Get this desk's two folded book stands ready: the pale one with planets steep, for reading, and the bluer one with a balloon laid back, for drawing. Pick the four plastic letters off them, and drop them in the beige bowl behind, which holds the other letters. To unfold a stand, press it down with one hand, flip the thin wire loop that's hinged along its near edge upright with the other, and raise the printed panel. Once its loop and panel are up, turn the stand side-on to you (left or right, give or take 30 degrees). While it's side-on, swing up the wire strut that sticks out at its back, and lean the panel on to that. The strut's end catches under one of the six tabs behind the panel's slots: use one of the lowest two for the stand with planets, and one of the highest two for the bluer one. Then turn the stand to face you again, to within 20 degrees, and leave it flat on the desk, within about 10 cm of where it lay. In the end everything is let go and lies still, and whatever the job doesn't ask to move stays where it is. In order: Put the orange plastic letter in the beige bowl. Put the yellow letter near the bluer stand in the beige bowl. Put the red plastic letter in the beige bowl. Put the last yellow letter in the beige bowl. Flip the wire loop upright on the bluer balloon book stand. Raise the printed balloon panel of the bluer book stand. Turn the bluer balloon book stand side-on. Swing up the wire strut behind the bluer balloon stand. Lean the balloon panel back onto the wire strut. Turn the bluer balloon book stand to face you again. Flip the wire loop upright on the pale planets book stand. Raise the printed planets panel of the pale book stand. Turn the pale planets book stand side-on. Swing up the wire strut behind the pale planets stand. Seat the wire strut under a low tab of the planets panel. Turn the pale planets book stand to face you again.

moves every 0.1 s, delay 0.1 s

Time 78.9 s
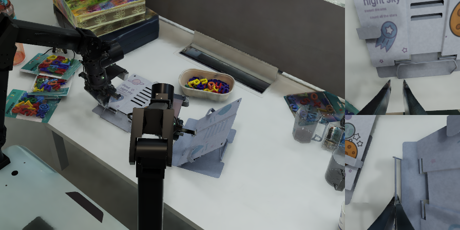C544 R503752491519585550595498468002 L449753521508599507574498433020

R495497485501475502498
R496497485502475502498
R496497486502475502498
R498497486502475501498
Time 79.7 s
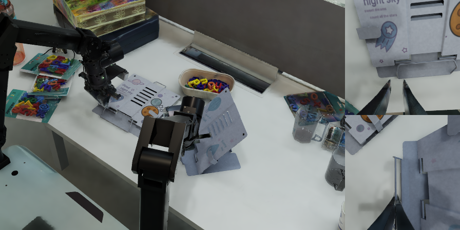C544 R507752478487585551597500525002 L449753521508599507574498433020

R503497485501474502498
R504497487502475503498
R499497492502482503498
R497496493502484503498
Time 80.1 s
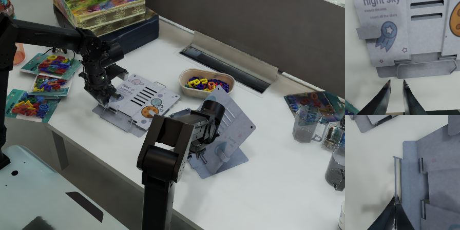C544 R512752472476586546588499547002 L449753521508599507574498433020

R498496495502485504498
R499497495502485504498
R498496496502487504498
R496496496502488504498
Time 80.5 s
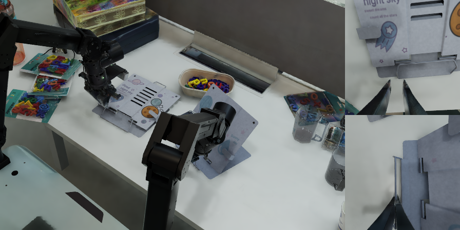C544 R514752470471586542581500558002 L449753521508599507574498433020

R497496496502489505498
R497496497502489505498
R497496497502490505498
R494496499503493505520
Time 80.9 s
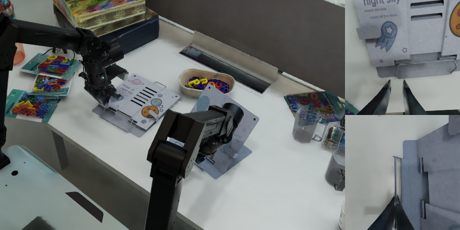C544 R517752469466586538575500567002 L449753521508599507574498433020

R492496500503496505520
R492496501502498504515
R493497500501499503500
R493497500501499504500
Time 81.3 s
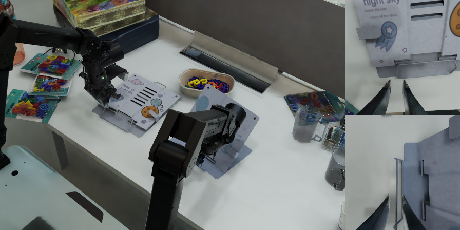C544 R516752469464585538572500570021 L449753521508599507574498433020

R494497500501499504500
R495498500501499503500
R497499500
hold
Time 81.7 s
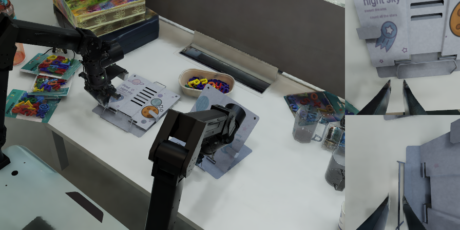C544 R515751469461584538571501570021 L449753521508599507574498433020

hold
hold
hold
R500488500
R500476500
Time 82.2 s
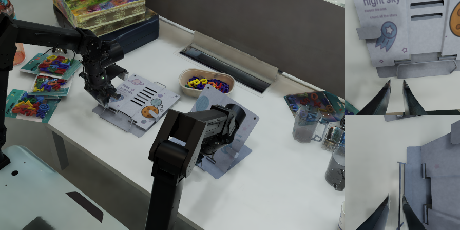C544 R515750469460584538571502570021 L449753521508599507574498433020

R486475498503506501478
R472483495505511502478
R468490496505513503490
R471493508506514503500
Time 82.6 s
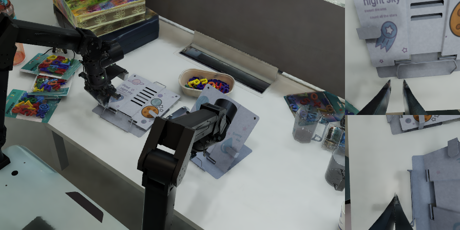C544 R506743466462581545576500564000 L449753521508599507574498433020

R471496516506515503500
R472498520506516502500
R474499523507517501500
R476500527507517501500
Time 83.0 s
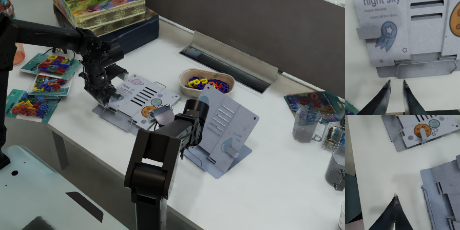C544 R493743471467576556586499552000 L449753521508599507574498433020

R478500527507517502500
R479500530508517502500
R479503532508517502500
R481503532508517502500
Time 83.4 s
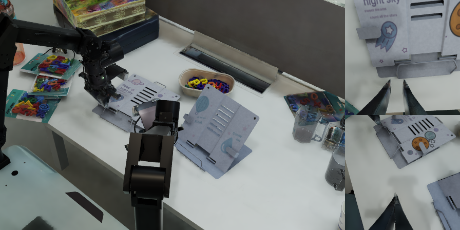C544 R483744479474572565592498539000 L449753521508599507574498433020

R485504532508517502500
R490504531507516502500
R493504529507514502500
R495500525507512501500
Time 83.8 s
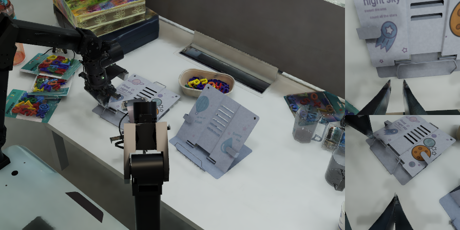C544 R475748489485567573598499522000 L449753521508599507574498433020

R498498519506509501500
R502499517506509501500
R505500516505509501500
R505500515505509501500
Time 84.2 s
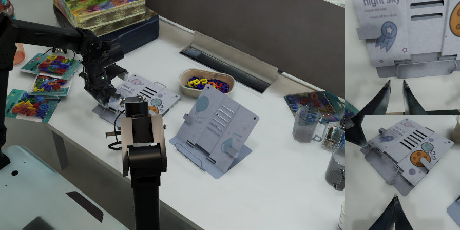C544 R474750494490564576599500514000 L449753521508599507574498433020

R505498513505508500500
R505499512505508500500
R505499512505508500500
R505499513505508501500
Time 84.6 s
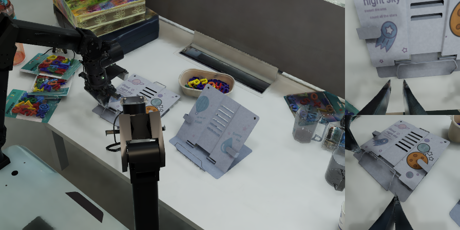C544 R474751497494561579600500507000 L449753521508599507574498433020

R504497511505506500500
R504496508504504500500
R504495505503503500500
R504496505503503500500
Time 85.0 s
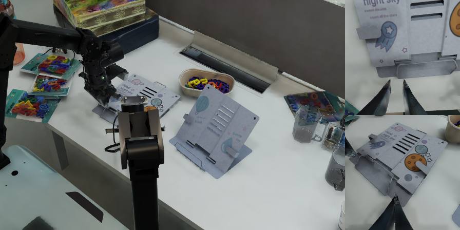C544 R474752498496560580600501504000 L449753521508599507574498433020

R504496505503503500500
R504496504502503499500
R503498503
R502499502
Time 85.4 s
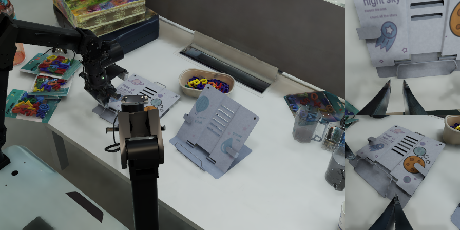C544 R475751499498558581600500503000 L449753521508599507574498433020

hold
hold
hold
R499514501 L499505499495500504500
R499529503500499500500 L498510499490500507500
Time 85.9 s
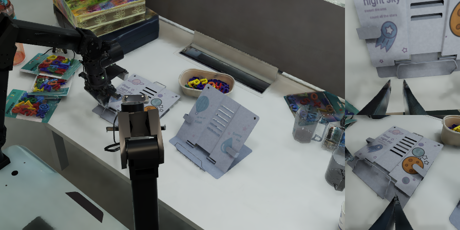C544 R475751500499558581600500502000 L450753521508600506574498433020

R500530501 L497514498487500510500
R500520500 L496513496486500510500
R500511502 L497513496491500507500
R500514500 L496514496495500503500
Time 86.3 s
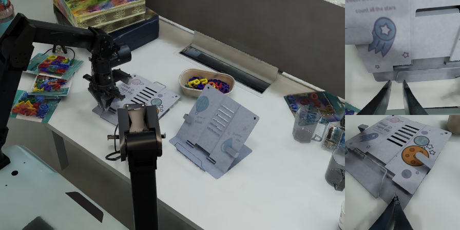C544 R475760500499558582600500502000 L450758522498600492575497434020

R500513497 L498509498
R500512494497499500500 L499506499
R501513493496499500500 L500503500500501500480
R501513493495499500500 L499502499500501500480
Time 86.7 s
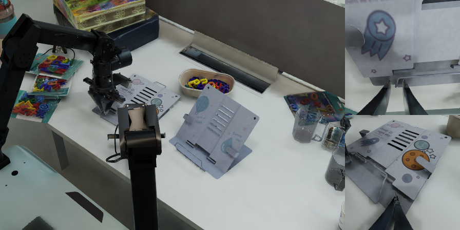C544 R475760502498554584600501502000 L449761521496599490575496434008

R500513493495499499500 L499501499500500501492
R500513492495499499500 L499501498
R501512492495499499500 L499501498
R500512493495499500500
R500511493495499500500 L499498500505499496498
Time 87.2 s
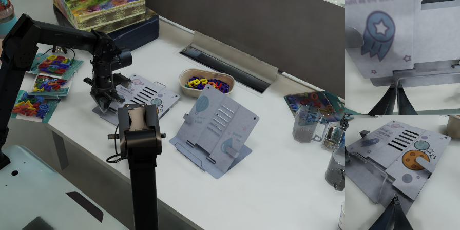C544 R475760502498554584600501502000 L449761521496599490574496433003

R500510494496499499500 L500494501511499492498
R500510494496500499500 L501494501515500489498
R500510494496500499500 L501494501517500487498
R501510494496500499500 L501494501518500486498
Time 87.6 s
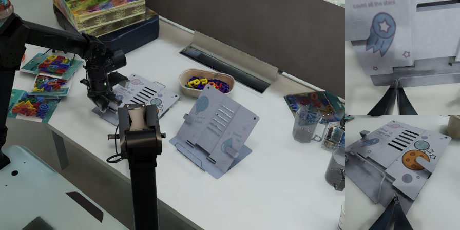C544 R475760502498554584600501502000 L449760521506600504574498433003

R500510494496500499500 L501494500518500486498
R501510494496500500500 L501494500518500487498
R501510494496500499500 L501494500519500487498
R501510494496500499500 L501494500519500487498
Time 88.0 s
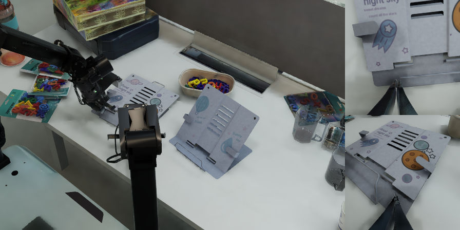C544 R475760502497554584600501503000 L448758520524593529574501433003

R501510494496500499500 L500494501518500487498
R501510494496500499500 L501495502511500491516
R501510494496500499500 L502496502505501496516
R501510494496500499500 L503497502502501499512
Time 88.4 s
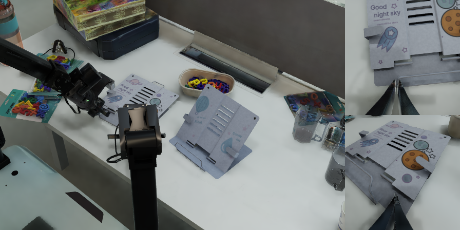C544 R475760502497554584600501503000 L447758519534585541575503433011

R501509494496500499500 L504496503
R502509494496500499500 L503495503
R501510494496500499500 L503495503
R501510494496500499500 L503496502
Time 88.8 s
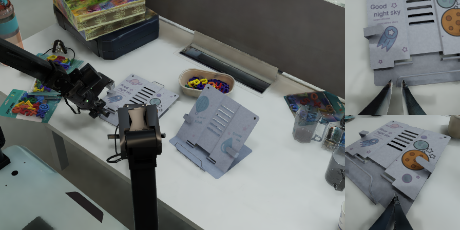C544 R475760502497554584600501503000 L447758519534584542574503433017

R501509494496500499500 L503489500494500501500
R501509494496500499500 L502482497485501502500
R502510494496500499500 L504482495479501504500
R501510494496500499500 L506487492476502506500
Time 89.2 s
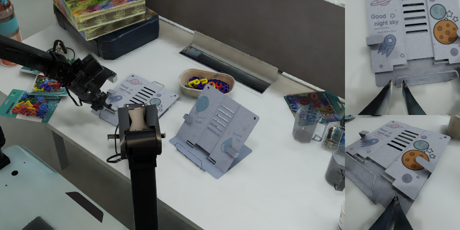C544 R475760502497554584600501503000 L450751520534589531574495433017

R501509494496500499500 L511493493475502507500
R502509494496500499500 L513496494475501507500
R501510494496500499500 L515502494475501506500
R501509494496500499500 L515506494475501506500
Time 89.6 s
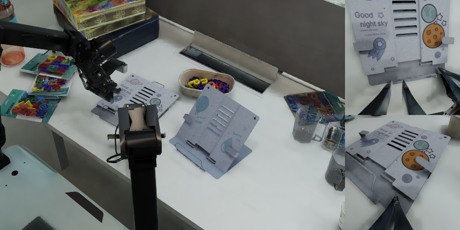C544 R475760502497554584600501503000 L457748521528596505574481435017

R501509494496500499500 L513513493475501506500
R501509494496500499500 L510517492476502506500
R502510494496501499500 L504520490476502505500
R502510494496500499500 L500521490475502505500
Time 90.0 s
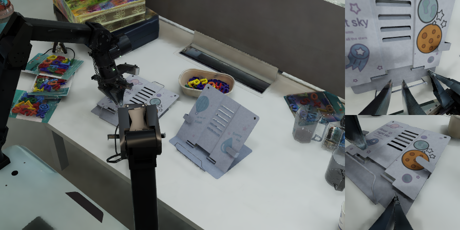C544 R475760502497554584600501503000 L462753521523595481575470441017

R501509494496500500500 L493511486483501503500
R501509494496500500500 L488500481491501502500
R501509494496500499500 L489492481496500500500
R501510494496500499500 L492490483
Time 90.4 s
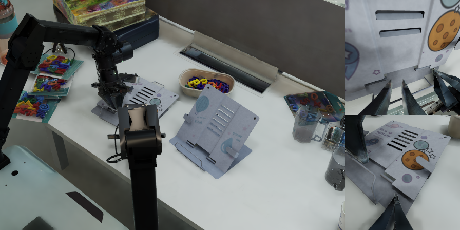C544 R475760502497554584600501503000 L460757518519592466576464445017

R501510494496500499500 L491493484
R501509494496500499500 L491495484
R502509494496501499500 L490497484
R501509494496500499500 L491498484
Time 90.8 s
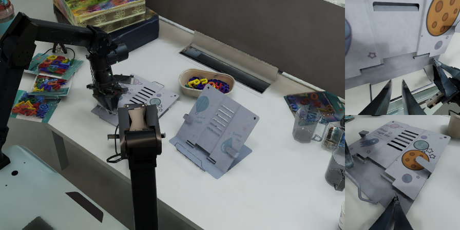C544 R475760502497554584600501503000 L456755513520592466575463445017

R501510494496500500500 L494497488
R501510494496500500500 L496496492
R501509494496500499500 L497488499
R501509494496500499500 L498481504
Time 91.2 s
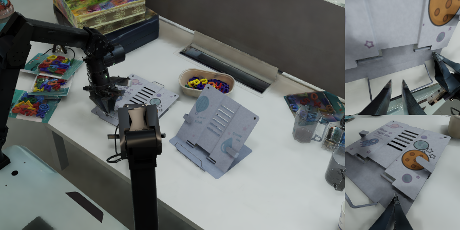C544 R475760502497554584600501503000 L455754512520592466575463445017

R501510494496500499500 L497475508
R501510494496500499500 L495475508497500501500
R502509494496501499500 L494479516496497497540
R501509494496500499500 L493482524496493492540
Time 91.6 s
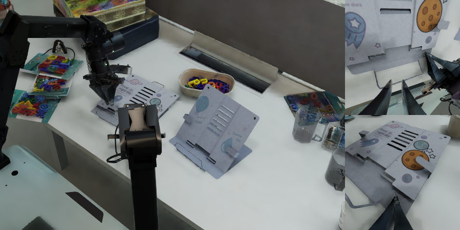C544 R475760502497554584600501503000 L455745517523592467575462446031

R501510494496500500500 L494487522496493492540
R501510494496500500500 L501490523496493490537
R501509494496500499500 L507491527496493488525
R501509494496500499500 L507494525496493489511
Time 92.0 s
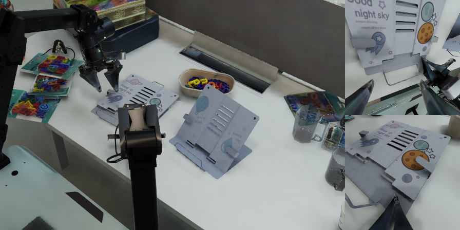C544 R475760502497554584600501503000 L455741529537587468575452455086

R501509494496500499500 L508496527497493489500
R501510494496500499500 L511496529496493488500
R501510494496500499500 L511497525496493489500
R501509494496500499500 L510500526496492489500
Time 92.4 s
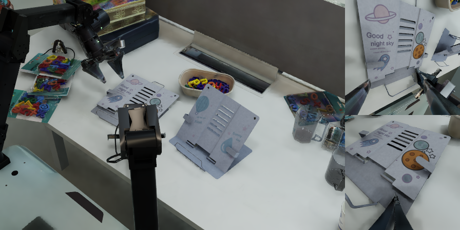C544 R475760502497554584600501503000 L457740541551582472572442463087

R501509494496500499500 L514500529496492488500
R501509494496500499500 L514501525497493488500
R502510494496500499500 L512503523497493489500
R501509494496500499500 L512504520497493490500
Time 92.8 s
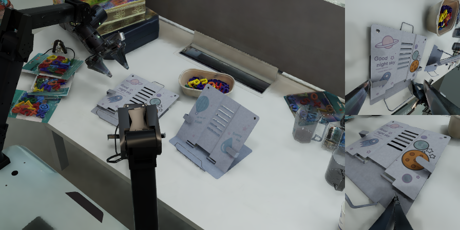C544 R475760502497554584600501503000 L460741551561575476568434469087

R501509494496500499500 L511505519496494491500
R501510494496500499500 L509503516497495492500
R502510494496501499500 L507501509497497493500
R501509494496500499500 L506502506497497493500
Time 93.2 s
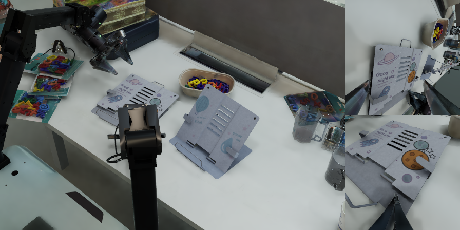C544 R475760502497554584600501503000 L464743559570569481564428475087

R501509494496500500500 L505504504497497493500
R501510494496500500500 L505505504497496493500
R501509494496500499500 L505504503497497494500
R501509494496500499500 L505502503497497494500
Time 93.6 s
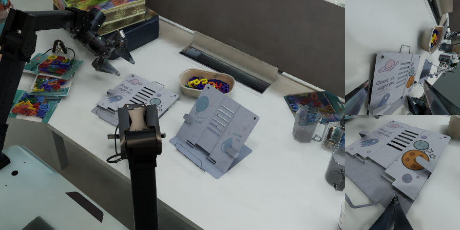C544 R475760502497554584600501503000 L465746561574565483561424478087

R501510494496500499500 L504501503497497493500
R501510494496500499500 L503502503497497494500
R502509494496501499500 L503499501498499496500
R501509494496500499500 L502498499498500497500
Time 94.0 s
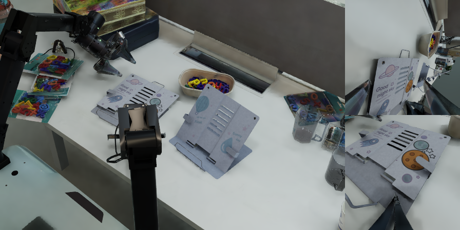C544 R475760502497554584600501503000 L466747563578561486558421481087

R501510494496500500500 L501498497498501498500
R501509494496500500500 L501498497498501498500
R501509494496500499500 L501499496498501498500
R501509494496500499500 L501499496498501498500
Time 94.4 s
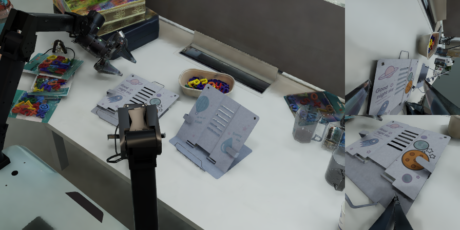C544 R475760502497554584600501503000 L466747563579560486557420481087

R501510494496500499500 L500499497
R501510494496500499500
R502509494496500499500
R501509494496500499500
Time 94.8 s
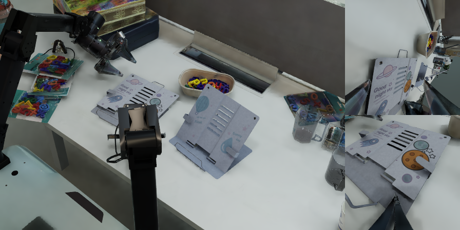C544 R475760502497554584600501503000 L466747562579559485556419481087

R501509494496500499500
R501509494496500499500
R501510494496501499500
R502510494496501499500 L496498500500499500500
R501509494496500500500 L492497500500498500500
R501509494496500500500 L495504500
R501510494496500499500 L502511500
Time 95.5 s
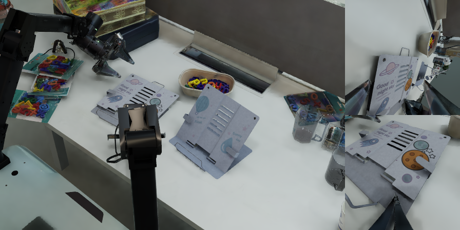C544 R475760502497554584600501503000 L464748562579559485557419484087

R501510494496500499500 L505514499
R501509494496500499500 L505514499
R501509494496500499500 L508510496
R501510494496500500500 L511506495
